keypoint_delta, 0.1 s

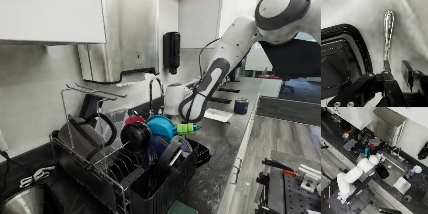R 38 482 663, -7 100 -2, -95 -7 -30, 24. Camera 437, 0 34 94, 100 1 0

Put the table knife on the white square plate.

R498532500513501504490500499
